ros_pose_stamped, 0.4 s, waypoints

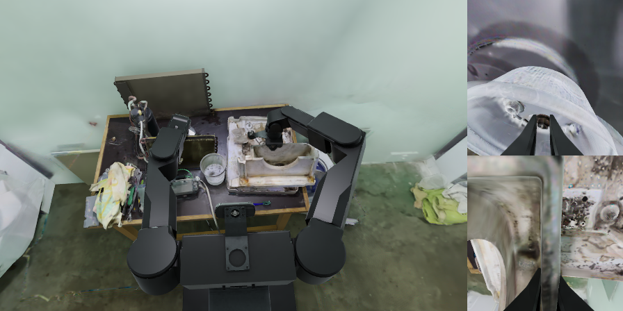R 497 -177 133, -12 -4 -99, 99 -6 -12, 11. L 643 240 18, 27 14 -95, -94 27 -22, 12. Camera -119 -3 1198, 48 0 -88, -4 -100 -2
right_pose: {position: {x: 0.4965, y: -0.1769, z: 0.1332}, orientation: {x: -0.725, y: -0.686, z: 0.057, w: 0.029}}
right_gripper: {position: 0.0107}
left_pose: {position: {x: 0.6427, y: 0.2399, z: 0.0176}, orientation: {x: -0.603, y: 0.783, z: -0.025, w: 0.152}}
left_gripper: {position: 0.0123}

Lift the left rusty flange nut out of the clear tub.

right_pose: {position: {x: 0.4965, y: -0.1772, z: 0.1333}, orientation: {x: -0.725, y: -0.685, z: 0.057, w: 0.030}}
right_gripper: {position: 0.0000}
left_pose: {position: {x: 0.6426, y: 0.2416, z: 0.0177}, orientation: {x: -0.604, y: 0.782, z: -0.022, w: 0.153}}
left_gripper: {position: 0.0000}
